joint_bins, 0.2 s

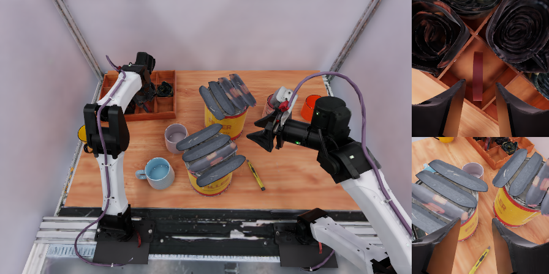R joints 23 52 60 -27 -35 -15, 229 -109 309, 47 84 -27, 88 -48 5, 41. L joints -5 130 115 -51 -23 -45, 513 298 76, 38 35 -86, 69 -72 2, 40. Camera -118 12 854, 51 2 -86, 2 -100 -2

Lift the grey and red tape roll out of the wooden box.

128 128 128 128 128 128 121 128 129 128 128 128 128 115
